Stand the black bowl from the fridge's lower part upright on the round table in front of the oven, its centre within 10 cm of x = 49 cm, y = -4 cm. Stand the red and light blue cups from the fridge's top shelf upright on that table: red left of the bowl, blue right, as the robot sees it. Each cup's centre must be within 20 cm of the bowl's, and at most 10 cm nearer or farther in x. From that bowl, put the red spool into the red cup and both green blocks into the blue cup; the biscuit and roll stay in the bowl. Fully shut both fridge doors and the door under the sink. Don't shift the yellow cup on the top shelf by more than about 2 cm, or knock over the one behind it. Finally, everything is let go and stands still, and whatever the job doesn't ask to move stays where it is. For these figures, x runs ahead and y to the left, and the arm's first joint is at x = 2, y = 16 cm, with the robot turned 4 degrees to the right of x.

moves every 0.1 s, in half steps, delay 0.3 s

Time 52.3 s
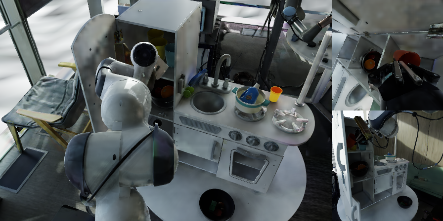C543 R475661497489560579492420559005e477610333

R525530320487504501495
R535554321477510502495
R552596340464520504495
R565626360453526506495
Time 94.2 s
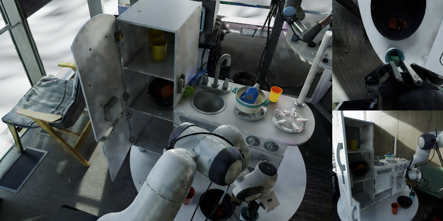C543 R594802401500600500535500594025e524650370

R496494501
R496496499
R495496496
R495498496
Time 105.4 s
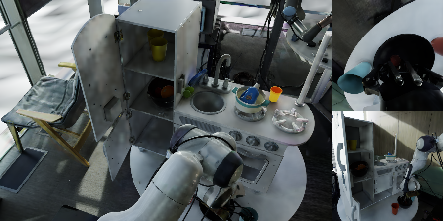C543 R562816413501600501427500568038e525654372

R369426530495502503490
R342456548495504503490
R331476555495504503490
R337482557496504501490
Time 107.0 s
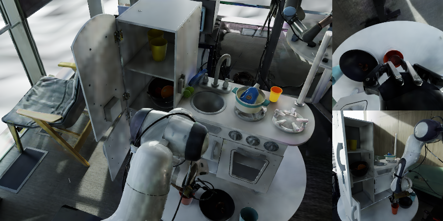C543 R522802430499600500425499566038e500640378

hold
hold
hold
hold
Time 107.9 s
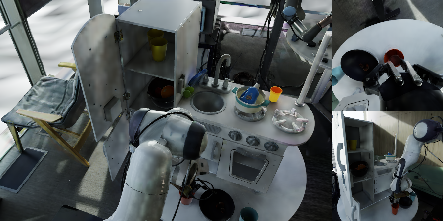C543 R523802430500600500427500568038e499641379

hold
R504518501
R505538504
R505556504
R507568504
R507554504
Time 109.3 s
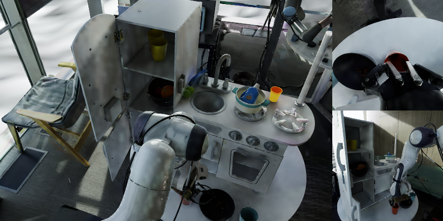C543 R523812429500600497427502568041e501648384

hold
hold
R497500495
R499500496
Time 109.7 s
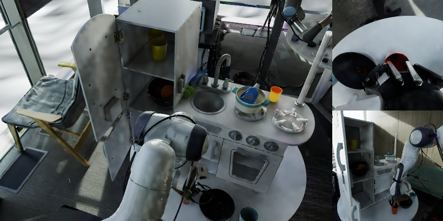C543 R524811430500600499427501568038e502648384

hold
hold
hold
hold
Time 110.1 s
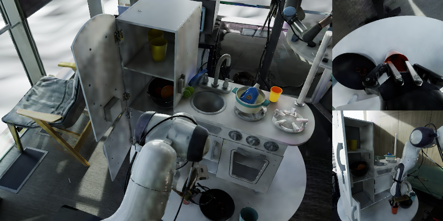C543 R523812430500600500427500568038e502648383

R499496498500500500493
R496494493500500500493
R495466488500500500494
R494440486
R493412488
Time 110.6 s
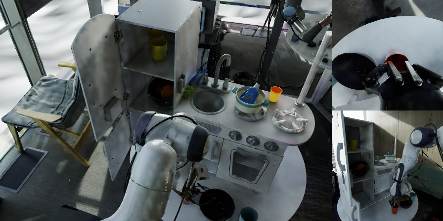C543 R523812429500600500427500568033e502648383

R494392490
R477390487498498499500
R457394484498496499500
R416390481501492498500
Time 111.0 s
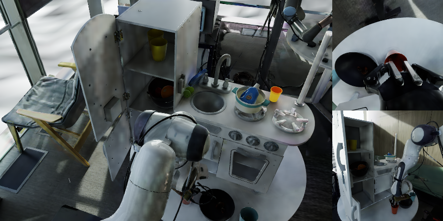C543 R523807429500600501427499568030e501644381

R382386478501490496500
R357376475504490495490
R345368476504490493490
R345366474506492493493
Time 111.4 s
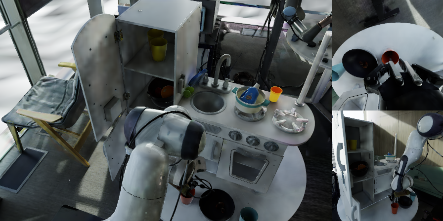C543 R517794430501600504424498565030e495634374

R350368473505492495500
R352368472507494496492
R354368472507494498492
R352368472507494496494
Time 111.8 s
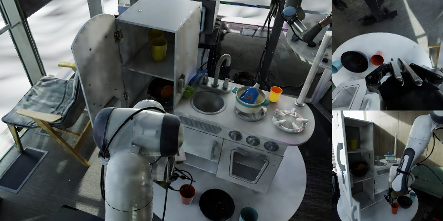C543 R495779431505600508419499558020e481622363

R352370474507496496500
R351376478510500492500
R348382481511504491500
R346398487514512487500
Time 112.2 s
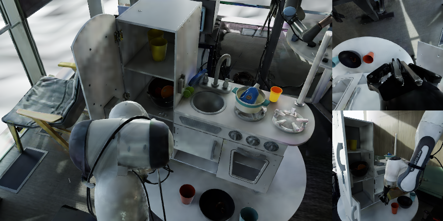C543 R472762430506599513414498551012e475614346

R344410492515520483500
R354430503518530480500
R360448511518536478500
R370470518519544476488
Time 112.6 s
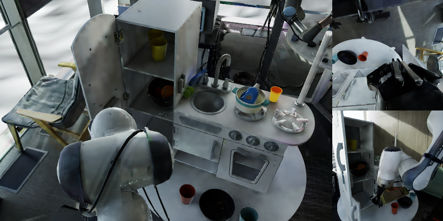C543 R448747427510597520414499550012e474610332

R373490525520550474488
R371510531521558475491
R366524536522562473500
R378530550521564475500
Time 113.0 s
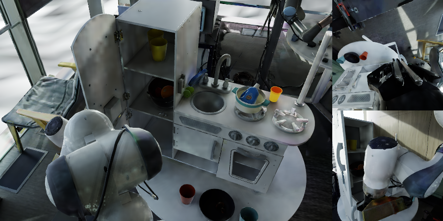C543 R427738426523593527422501562005e469610331

R392532561519564476500
R428528590514566481500
R457522611511568484500
R496518634507568489500
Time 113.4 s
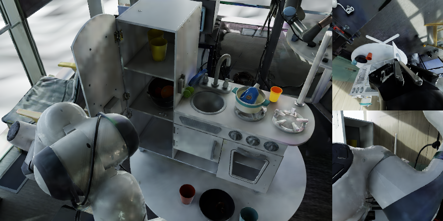C543 R411739429542586528442502581000e457615344

R521514643502570492500
R545512639499564498500
R558510634496556499500
R570510615496540501500
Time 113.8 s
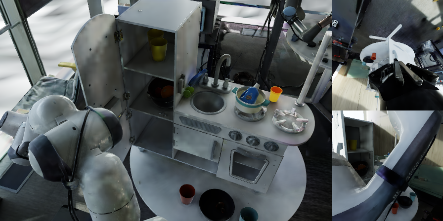C543 R407741444555581520467499595000e446626360

R575508595494528500500
R578504565493512502500
R577500544493500502500
R565498514493486502500
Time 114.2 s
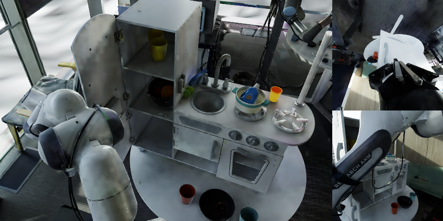C543 R420742465559580508491497600000e445636372

R557496491496474501500
R566492471498464499500
R579486455500456500500
R602480453500450500500
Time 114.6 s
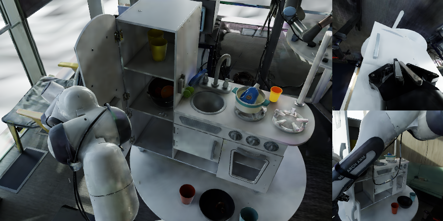C543 R433744474559581506491500600000e449638376

R622478457498446501500
R635478471497442503500
R640480482494440507500
R627482498490440512500
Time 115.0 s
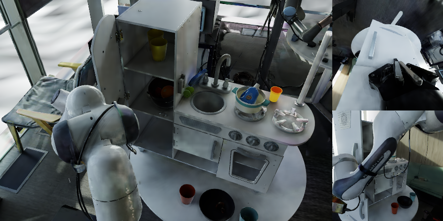C543 R444745474557580519470499595000e455631371

R611482510488442515500
R586482520488444515500
R565484528488448513500
R544488527489454511500
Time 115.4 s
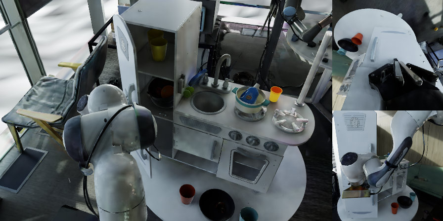C543 R465745475545583532443500582000e467623363

R530490527489458511500
R516492523489464509500
R510496524492468508500
R503500519492474506500
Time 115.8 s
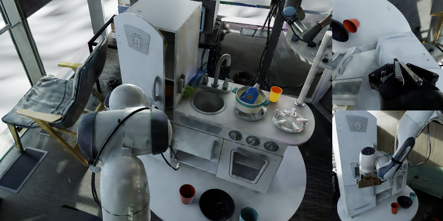C543 R477743479531588537423501563000e475621362

R501504519494478507500
R499504520495482505500
R500504523496484505500
R502502530496488505500
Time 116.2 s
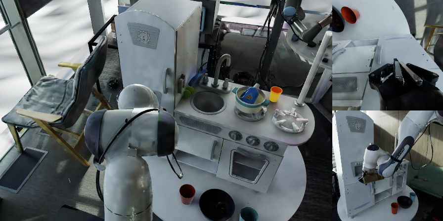C543 R481742482523590538413501550000e478621362

R503502536496490505500
R505502543499494504500
R506502547
R500504539
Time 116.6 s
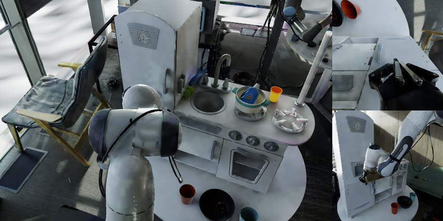C543 R483742483519591538409501542000e480622363

R495506532
R484496506
R477486485
R477458479506502502500
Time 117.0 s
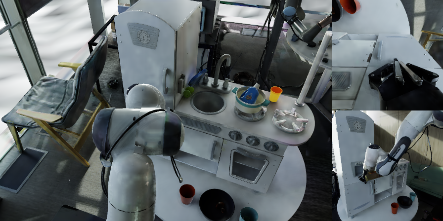C543 R484742486518591538408501539000e482623365

R477432471511502499500
R484416477514504495500
R493412481514506495500
R502434494511506497500
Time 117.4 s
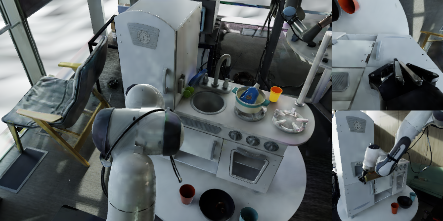C543 R482741486517591539408501538000e481623364

R509460505507506498500
R513480514502506499500
R511492520
R510494525
